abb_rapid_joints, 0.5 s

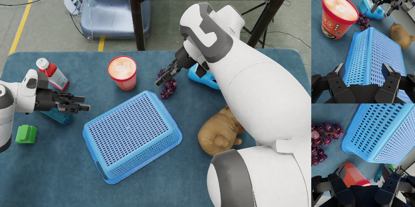R joints 6 45 -3 -79 47 101 59, 660 -47 140, -25 67 -69, -78 28 56, 70. L joints 59 26 -46 -124 -44 128 39, 557 228 154, 13 -79 -60, -65 -53 55, 70. Camera 267 -50 843, 38 3 -92, 0 -100 -3
T_ROB_R: MoveAbsJ [5.5,45.2,-2.9,-78.9,46.6,101.5,59.0], vmax, fine, tool0;
T_ROB_R: g_MoveTo 69.8;
T_ROB_L: MoveAbsJ [58.7,26.5,-46.3,-123.9,-44.4,127.6,39.1], vmax, fine, tool0;
T_ROB_L: g_MoveTo 69.9;

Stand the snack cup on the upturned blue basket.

T_ROB_R: MoveAbsJ [5.9,43.7,1.5,-79.7,46.9,117.3,29.8], vmax, fine, tool0;
T_ROB_R: g_MoveTo 70.2;
T_ROB_L: MoveAbsJ [42.1,49.8,-41.8,-85.2,-17.1,117.6,57.2], vmax, fine, tool0;
T_ROB_L: g_MoveTo 69.8;
